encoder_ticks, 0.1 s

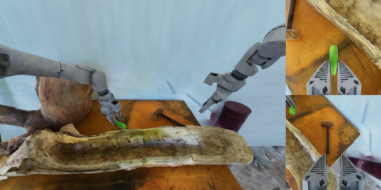R joints 83 -69 -156 -110 70 -53 31, 381 -343 205, 30 17 -94, 74 -66 12, 59. L joints -41 49 131 -95 -18 -3 -55, 395 186 70, 6 -19 -98, -79 59 -16, 29. Base. Camera -116 24 581, 86 -1 -50, -1 -100 1
2996,1267,271,792,2839,1444,2403,59,1586,2609,3543,965,1841,2017,1427,29,0,0,2048

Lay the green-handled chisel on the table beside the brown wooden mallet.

2996,1267,271,792,2839,1444,2403,60,1600,2564,3523,966,1813,2064,1431,21,0,0,2048
